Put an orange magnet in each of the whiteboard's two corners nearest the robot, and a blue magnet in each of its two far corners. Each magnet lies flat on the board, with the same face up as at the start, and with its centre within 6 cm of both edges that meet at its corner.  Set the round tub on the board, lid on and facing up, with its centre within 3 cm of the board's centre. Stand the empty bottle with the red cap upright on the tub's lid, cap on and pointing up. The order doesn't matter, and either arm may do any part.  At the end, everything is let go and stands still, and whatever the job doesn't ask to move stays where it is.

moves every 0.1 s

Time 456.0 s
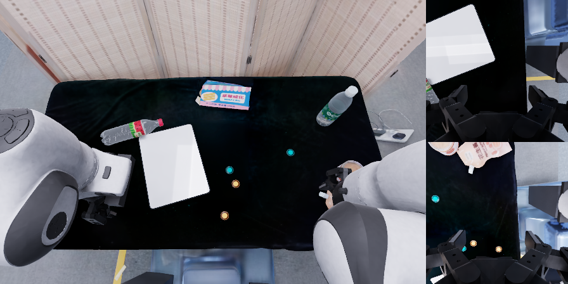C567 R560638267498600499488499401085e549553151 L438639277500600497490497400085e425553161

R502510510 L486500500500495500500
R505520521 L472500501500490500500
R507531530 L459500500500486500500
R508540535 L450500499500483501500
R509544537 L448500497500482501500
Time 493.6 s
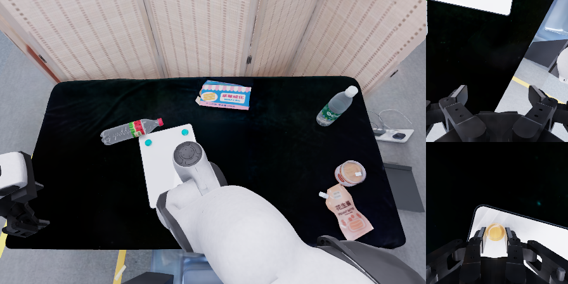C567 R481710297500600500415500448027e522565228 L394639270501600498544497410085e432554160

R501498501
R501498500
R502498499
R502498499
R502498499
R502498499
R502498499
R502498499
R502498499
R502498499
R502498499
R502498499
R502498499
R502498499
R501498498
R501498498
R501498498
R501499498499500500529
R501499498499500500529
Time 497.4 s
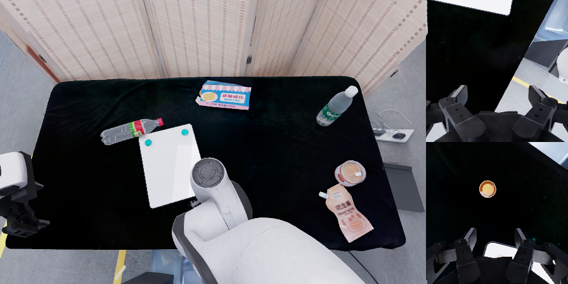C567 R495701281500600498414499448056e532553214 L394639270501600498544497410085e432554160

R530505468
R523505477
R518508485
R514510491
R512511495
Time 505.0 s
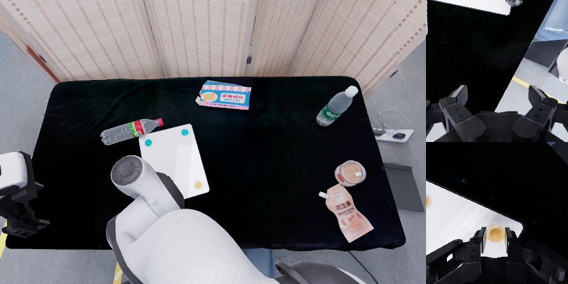C567 R449702285499600500424499435027e514565221 L394639270501600498544497410085e432554160

R485519508
R488518507
R491518506
R492519505
R493520505
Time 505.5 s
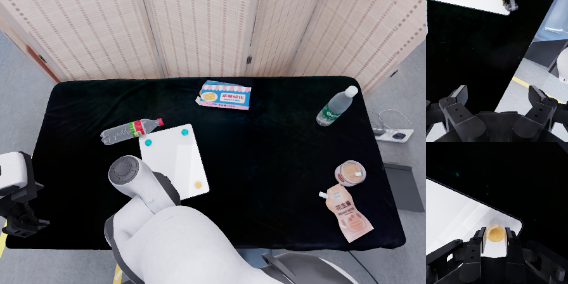C567 R447705286500600499424499435027e511567223 L394639270501600498544497410085e432554160

R492520505
R492518505
R492515506
R493512506
R493511506
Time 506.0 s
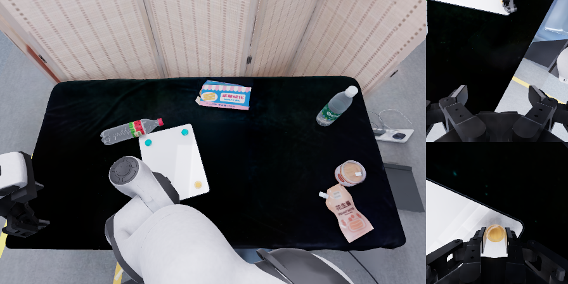C567 R446707286500600499424499435027e510569224 L394639270501600498544497410085e432554160

R493511505
R494511505
R494510504
R496508504
R498505503
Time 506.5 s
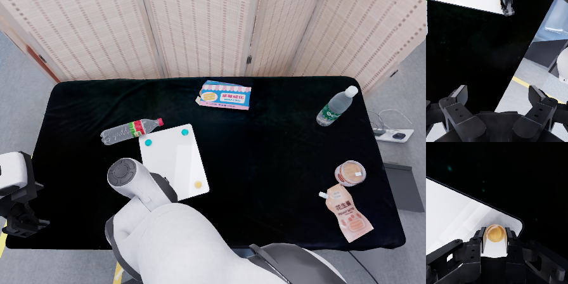C567 R445709286501600500424500435027e509571225 L394639270501600498544497410085e432554160

R500501503
R501500502
hold
hold
hold
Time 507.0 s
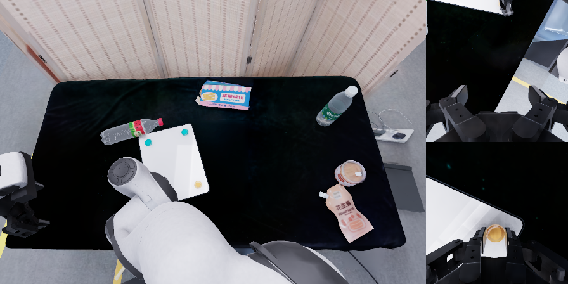C567 R444710287500600500424500435027e509571226 L394639270501600498544497410085e432554160

hold
R501500500500500500530
R501500500500500500530
R501500500500500500530
R501500500500500500521
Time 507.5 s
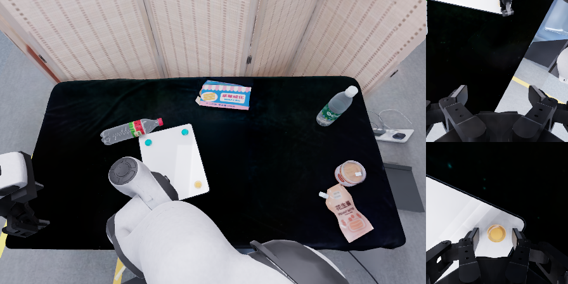C567 R445710287500600500424500436052e509571226 L394639270501600498544497410085e432554160

R500499499500500500508
R499498498
R499498498
R499498498
R499498498
R499498498
R500498499
R500498499
R501484499
R503469500
R510456500
R518448499
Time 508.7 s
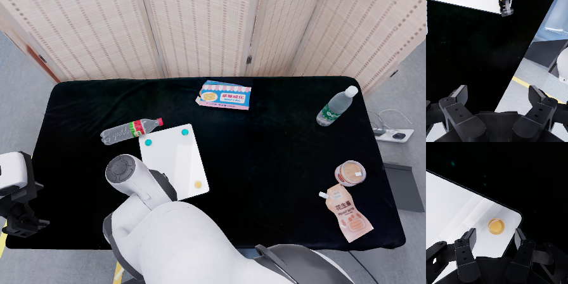C567 R443704288499600501424500436056e511569224 L394639270501600498544497410085e432554160

R533452499
R546460500
R555469499498501498500
R561480498
R561488497498502499500
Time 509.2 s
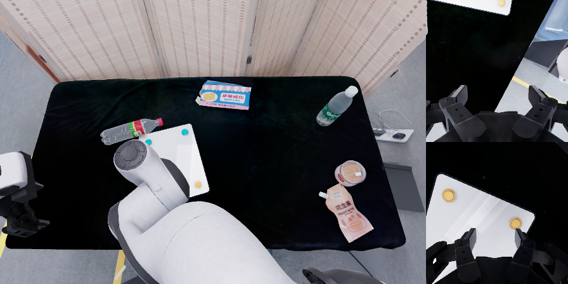C567 R456692292500600501422501437056e520561220 L394639270501600498544497410085e432554160

R560493497
R559495497498502500500
R557495498
R556495498499502501500
R555494498500502502529
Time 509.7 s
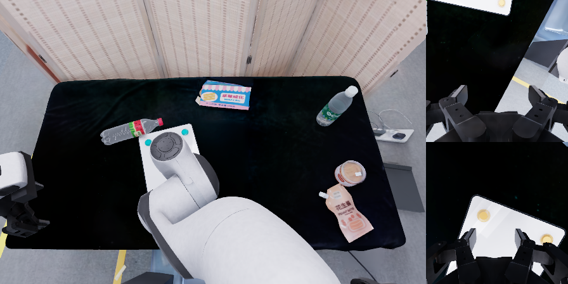C567 R476692295502600500420502440056e527557219 L394639270501600498544497410085e432554160

R554494498500502502529
R553494497500502502528
R553494497499503502515
R553495498499503502500
R552495498499503503500
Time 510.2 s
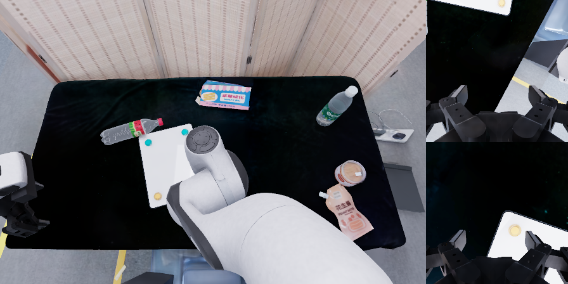C567 R495691299503600500418502443085e533554217 L394639270501600498544497410085e432554160

R552495498500503503500
R551495498500503503500
R550495497500503503500
R549495497499503503500
R549495497499503503500
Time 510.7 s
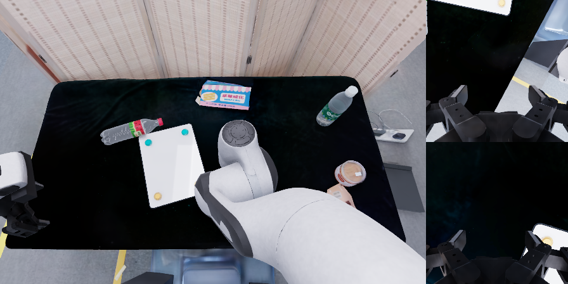C567 R514691302503600500416503446085e539553217 L394639270501600498544497410085e432554160

R548495497500503503500
R548495497500503503500
R548495497500503504500
R547495497500503504500
R547495498500503504500
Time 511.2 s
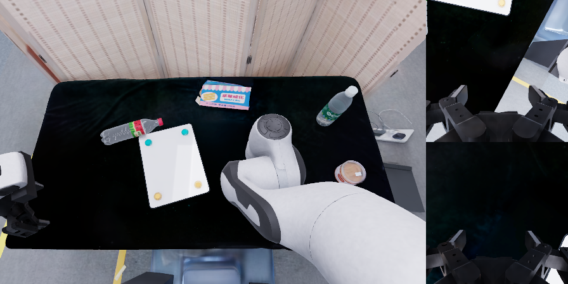C567 R532691306503600500414502450085e543553218 L394639270501600498544497410085e432554160

R547495498500503503500
R546496499500503503500
R546496499500503503500
R546496500500503504500
R546496502500503504500
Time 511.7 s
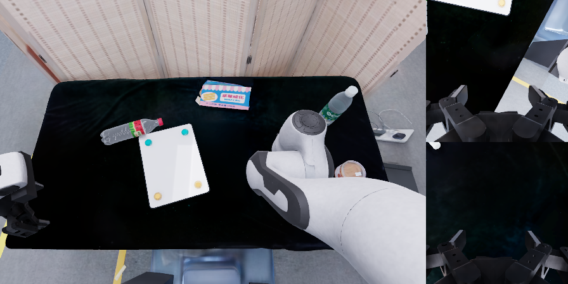C567 R551691308503600500412502453085e548553218 L394639270501600498544497410085e432554160

R546497504500503503500
R546497506500503503500
R545499507500503503500
R546501507499503503500
R547503507498503502500
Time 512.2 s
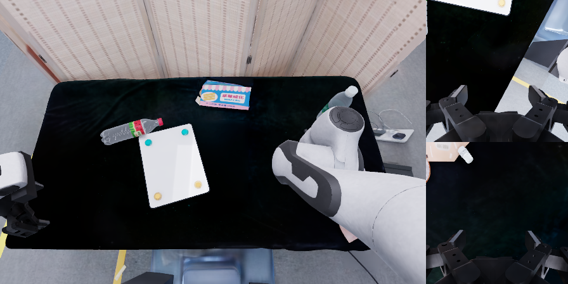C567 R569689310502600502410502457085e552553219 L394639270501600498544497410085e432554160

R547505508498503502500
R547506509498502502500
R547507509498502503500
R548507509498502503500
R548506509498502503500
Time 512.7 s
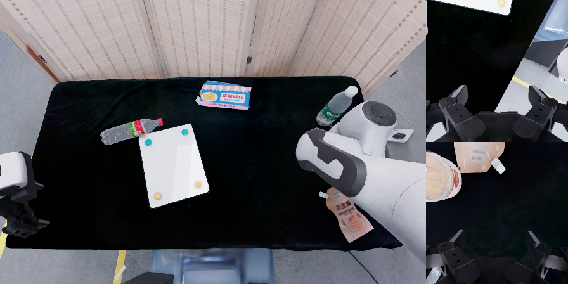C567 R587689313502600502409503460085e556555224 L394639270501600498544497410085e432554160

R548506509498502503500
R548506510498501503500
R547507510498500503500
R544509510498500503500
R533509508498500503500
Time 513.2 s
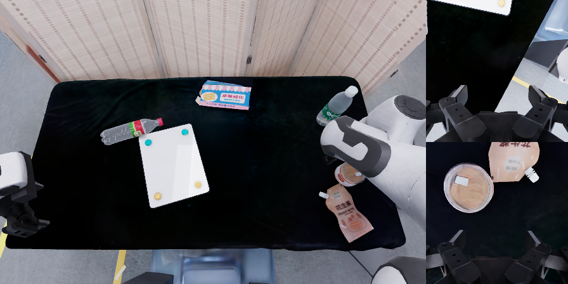C567 R604689317502600501408502461085e560559229 L394639270501600498544497410085e432554160

R527512507499500503500
R521513506499500503500
R518513505499499503500
R516512505499499503500
R513510504499500503500
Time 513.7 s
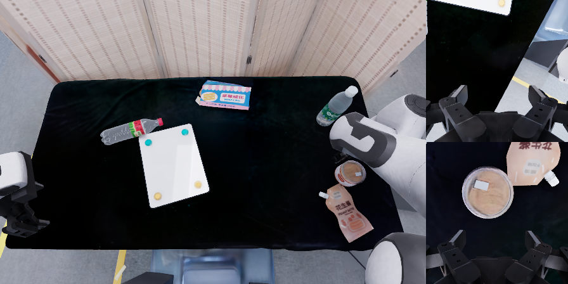C567 R612692318503600500408503461085e562562234 L394639270501600498544497410085e432554160

R509511503499500503500
R506512503500500504500
R504513502500500504500
R504513502500500504500
R504514503500500503500
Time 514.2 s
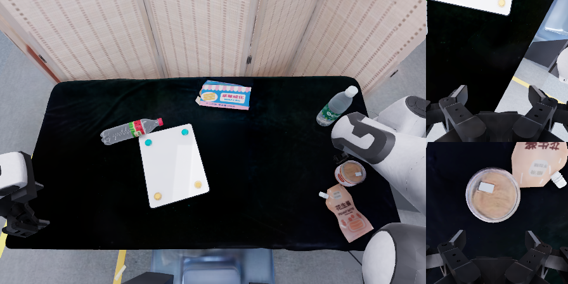C567 R615695318503600499408502461085e563564236 L394639270501600498544497410085e432554160

R503511504500499503500
R502509504501499503500
R501507504501500503500
R500505504501500503500
R500505504501500503500
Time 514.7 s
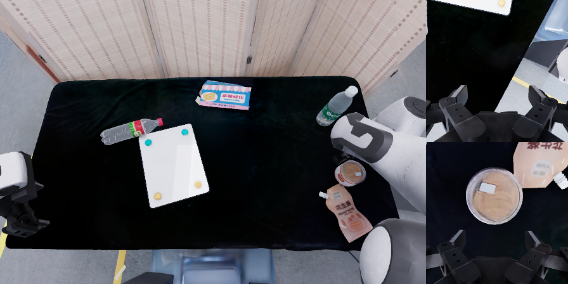C567 R615696318502600499408502461085e564565237 L394639270501600498544497410085e432554160

R500505504501500503500
R501505503
R501504501
R500502500
hold
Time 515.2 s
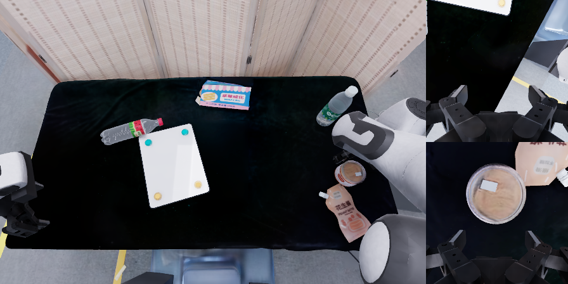C567 R615698319500600500408500461085e564566238 L394639270501600498544497410085e432554160

R498498500
R498498500
R499498499
R499499499
R500499498
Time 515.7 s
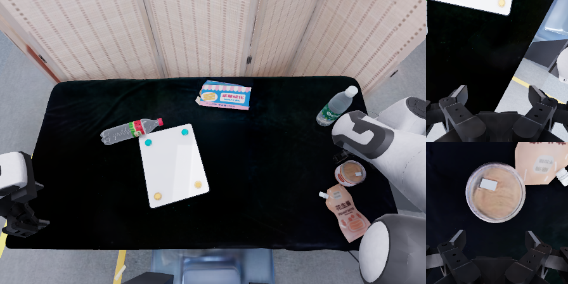C567 R615698320500600499408500461085e565567239 L394639270501600498544497410085e432554160

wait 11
R500510499
R501521499
R503531494
R505536492
R506533494
R507524492
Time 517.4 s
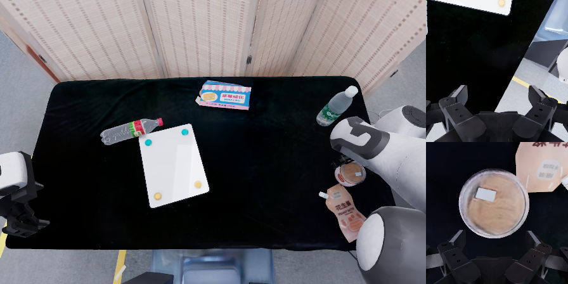C567 R616705316499600498408498461085e566569241 L394639270501600498544497410085e432554160

R506516491
R505510490
R504507491
R502505493
R501503494
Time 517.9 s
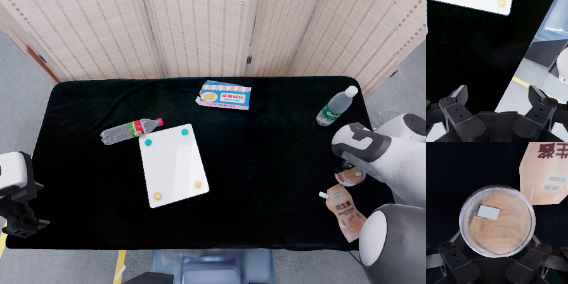C567 R619708312499600497408498461085e567570241 L394639270501600498544497410085e432554160

R500502494
R500501493
R501501491
R500500493
R500498495
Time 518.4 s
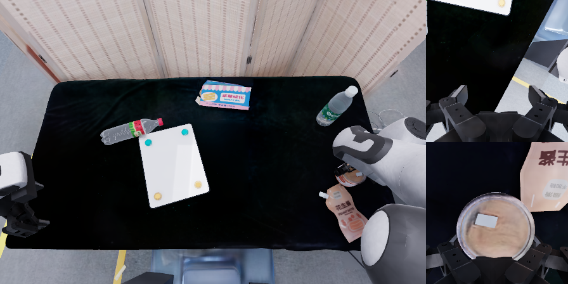C567 R620709310499600497408498461085e568570241 L394639270501600498544497410085e432554160

R499497497
R498497498
R498497499
R498497499
R497498499
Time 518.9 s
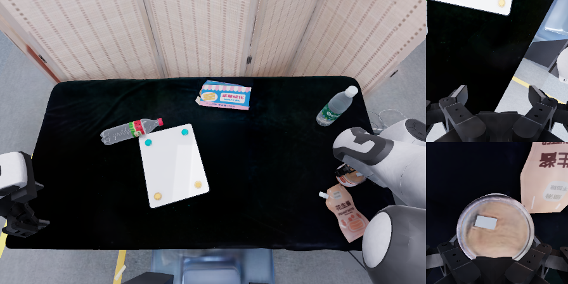C567 R620709310500600498408499461085e568569240 L394639270501600498544497410085e432554160

R497498499
R497499499
hold
hold
hold
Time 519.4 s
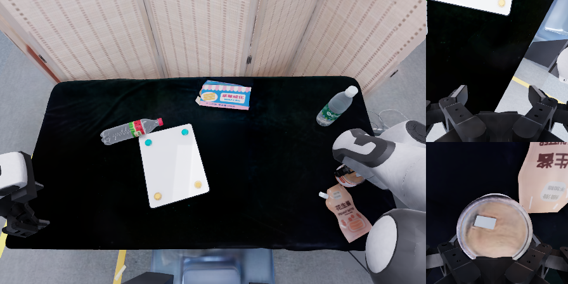C567 R619708310500600500408500461085e568568239 L394639270501600498544497410085e432554160

hold
R500501501500500500460
R500501500500500500460
R501501500500500500460
R501501500500500500460
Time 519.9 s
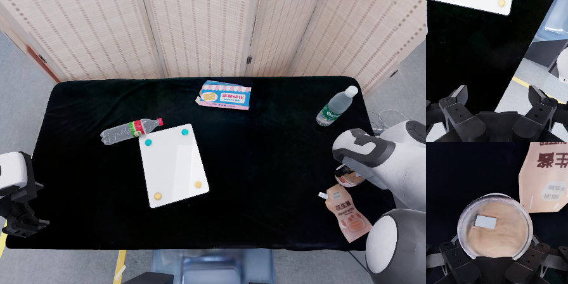C567 R619708310500600500408500461081e568568239 L394639270501600498544497410085e432554160

R501501500500500500460
R501501500500500500460
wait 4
R497487503
R494473505
R483464507
R472458509
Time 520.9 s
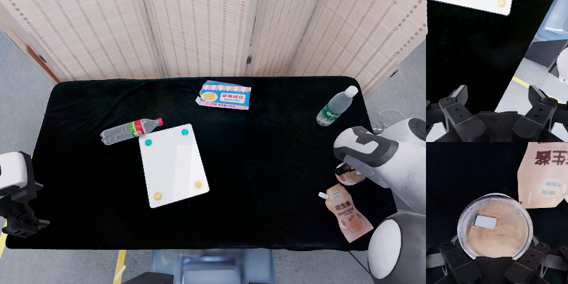C567 R618704311499600501408500460081e567566238 L394639270501600498544497410085e432554160

R460463507
R453471504
R451479500497501498490
R451486498497501498490
R453490498497500498490
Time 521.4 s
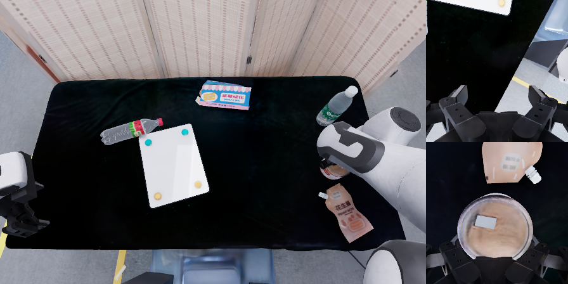C567 R600697314498600501409498460081e560561232 L394639270501600498544497410085e432554160

R455491499498500498490
R456491501498500497490
R455491502499500497490
R455491503499500497490
R454491504500500497490
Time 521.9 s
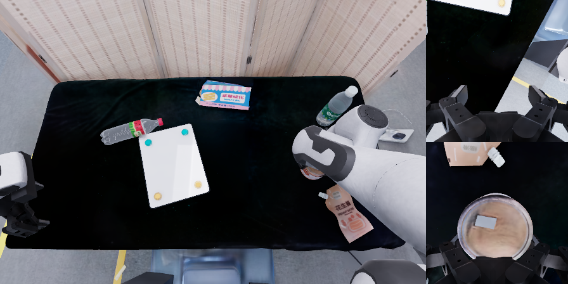C567 R582697314497600499409497458081e555559230 L394639270501600498544497410085e432554160

R454492504500500497490
R455492505500500497490
R455492505500500497490
R455492505501500497490
R455492505501500496490
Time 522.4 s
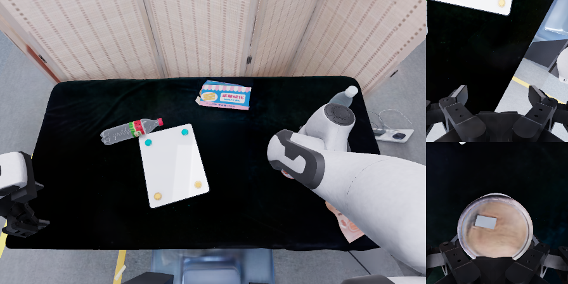C567 R563698315497600499410497457081e550558229 L394639270501600498544497410085e432554160

R455492505501499496490
R454491505501499497490
R455491505501500497490
R456492505501500497490
R456492506501500497490
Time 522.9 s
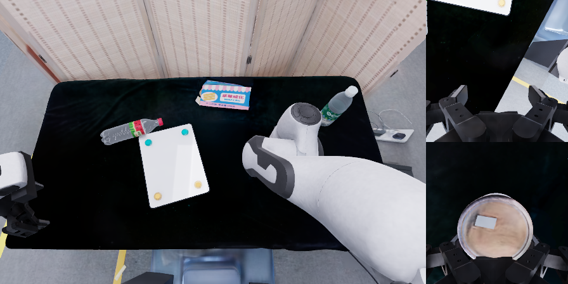C567 R545698316497600499411497455081e545558228 L394639270501600498544497410085e432554160

R456492508501500497490
R455492509501500497490
R455492511501500496490
R455493513501500496490
R455494514500500496490
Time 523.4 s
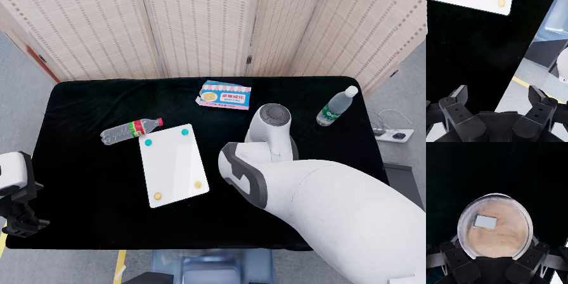C567 R526696316497600500412497453081e540558227 L394639270501600498544497410085e432554160

R455496514500500497490
R455498514499500496490
R455501515499500496490
R454503516499500496490
R453504516499500496490
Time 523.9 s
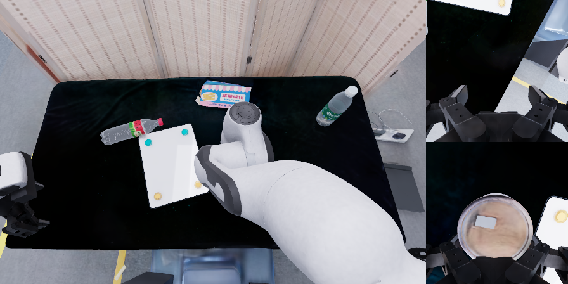C567 R508695316496600500412496452081e535559227 L394639270501600498544497410085e432554160

R453504516499500495490
R454504517499500495490
R453503517499500495490
R453503517500500495490
R453503517500500495490
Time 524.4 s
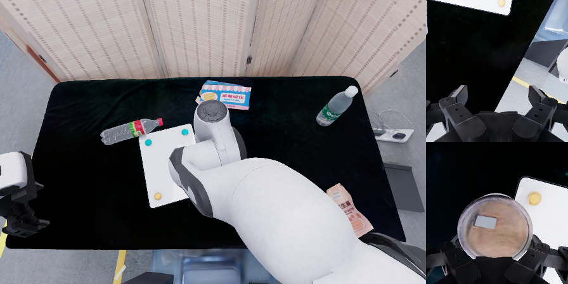C567 R490695317496600500413496450081e528563230 L394639270501600498544497410085e432554160

R453503517500500495490
R453504517500500495490
R452504517500500495490
R452505517500501495490
R452505517500501495490
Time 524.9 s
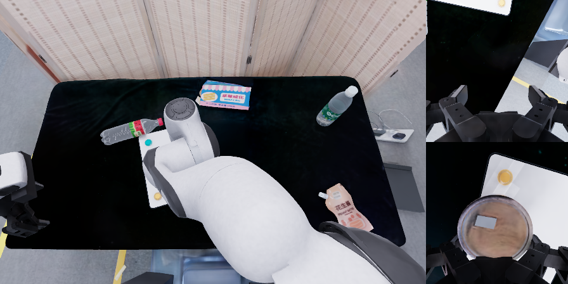C567 R472695318496600499414496449081e522568232 L394639270501600498544497410085e432554160

R453509517500501495490
R456511517500501495490
R467511516501501495490
R474515515501502495490
R481517514501502495490
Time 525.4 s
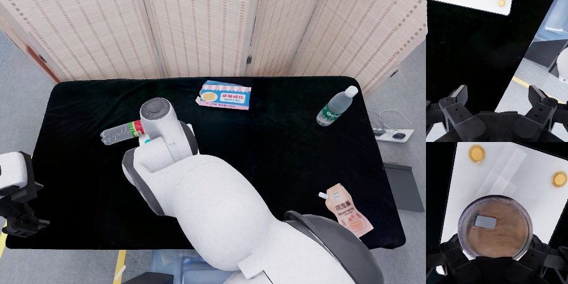C567 R458698320495600499414495449081e515574235 L394639270501600498544497410085e432554160

R484517512501502495490
R486515512501502495490
R488511511501501495490
R491510510501501495490
R493509509501501495490
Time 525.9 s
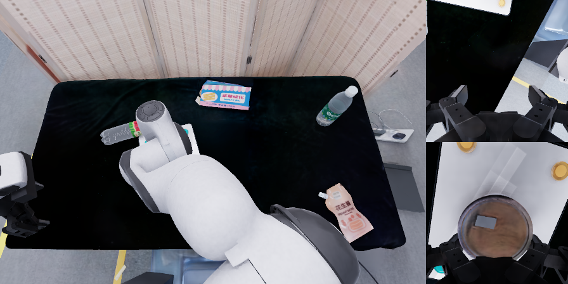C567 R454703321496600498414495449081e513578237 L394639270501600498544497410085e432554160

R495510509501502495490
R496511508501502495490
R495512508502502495490
R495510508502501495490
R495507509502501495490
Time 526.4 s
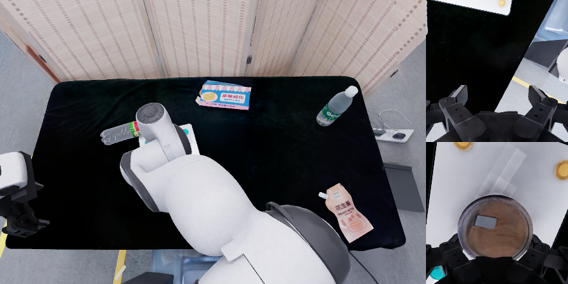C567 R454706320496600497414496449081e512580238 L394639270501600498544497410085e432554160

R495504510503501496490
R496502510503501496490
R496503510502501496490
R496503510502501496490
R496503508502501496490
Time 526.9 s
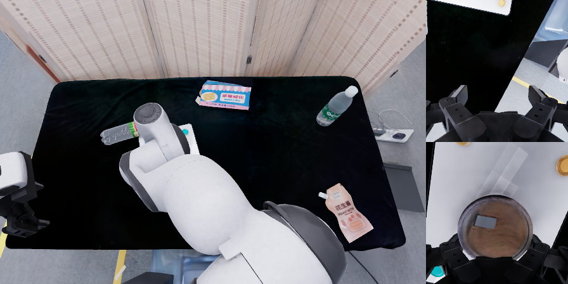C567 R453706322498600499414498449081e511581239 L394639270501600498544497410085e432554160

R498502505501501497490
R501502503
R503502501
R503501500
R503501500
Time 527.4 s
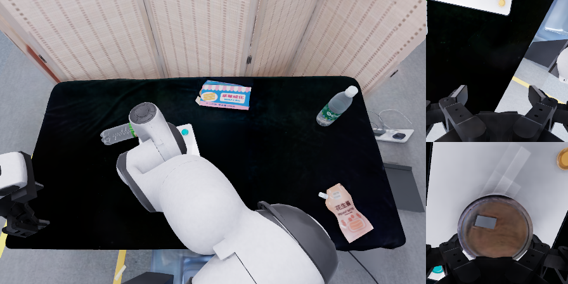C567 R452707323500600500414500450081e510583239 L394639270501600498544497410085e432554160

R503501499
R503501499
R503501499
R503501499
R502501499
R502501499500500500514
R502501499
R502501499
R502501499
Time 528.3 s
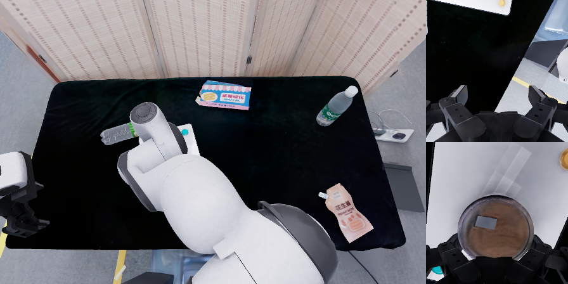C567 R453707323500600500413500450085e510583239 L394639270501600498544497410085e432554160

hold
R499499498
R498498498
R498498498
R498498498
R498498498
R498498498
R494492507
R489486517
R488472519
R489461518
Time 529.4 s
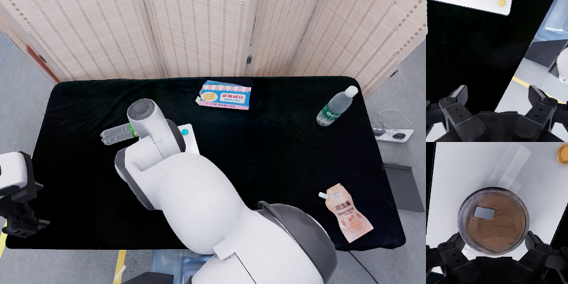C567 R451703325500600500414500450085e510582239 L394639270501600498544497410085e432554160

R494455514
R499451510
R510450503 L504506513
R518451498 L509512525499501501500
R529459492 L513517537498501502500
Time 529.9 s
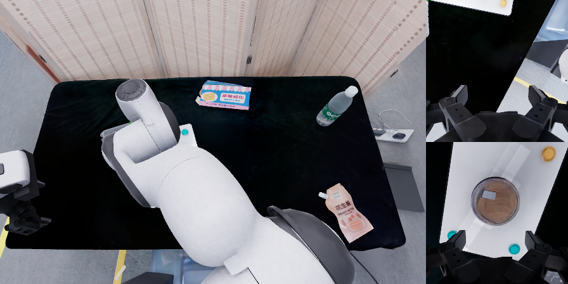C567 R450687329499600501413500450085e512577236 L395640272500600498543498410085e431553162

R539467485 L517521545496501502500
R547477479 L518522549495501501500
R551482475 L518522551495501501500
R551485474 L517522552496500500500
R549485474 L517521551497500500500
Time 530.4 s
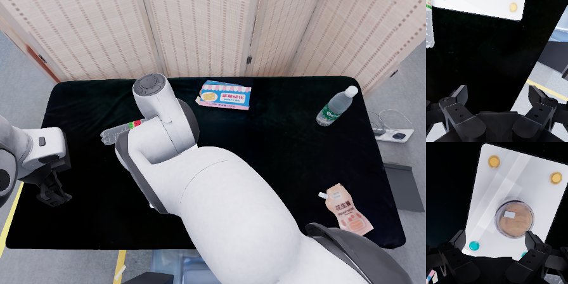C567 R465680324501600499413500451085e520567230 L399648287496600493540495408085e428547181

R548485475 L518520551497500500500
R547484475 L518520550497500500500
R547484476 L519519550497500500500
R547484476 L519520550
R547484477 L520520550497499500500
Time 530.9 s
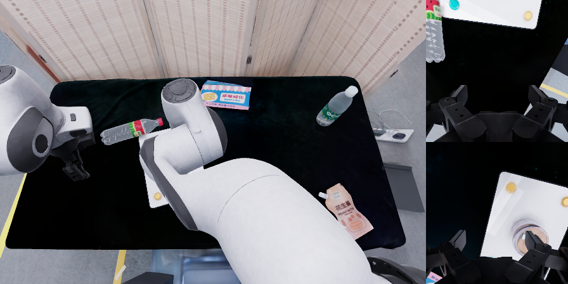C567 R482677317501600499413500451085e529559223 L404656303494599489537492408085e426546201

R546483477 L519520550497499500500
R546483477 L519520550497499500500
R546483477 L519520550497500500500
R544484478 L518521550
R543484479 L518520550497500500500
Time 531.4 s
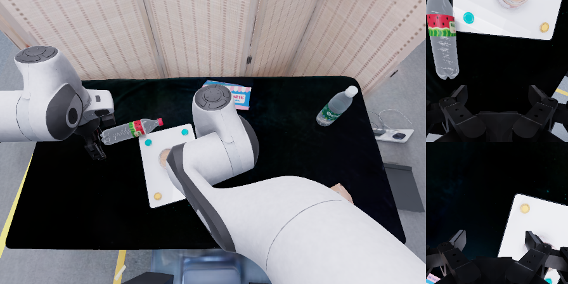C567 R498673310501600498413500451085e537552215 L409663319492599486536489407085e425549220

R537486482 L518520549497500501500
R531487485 L518519549497500501500
R520490490 L518519548496500502500
R511492495 L517518548496500502500
R506494498 L516518548496500502500
